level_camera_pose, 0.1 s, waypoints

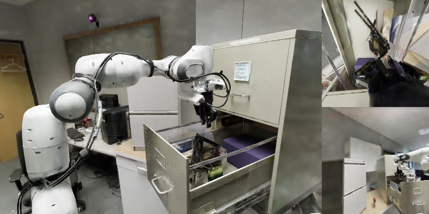R 195 273 716, 11 98 15, -44 -9 89, 33. Camera 681, -1 25 97, 100 5 0
R549568429511598515456491589033

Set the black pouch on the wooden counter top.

R550593413512597519452489587033
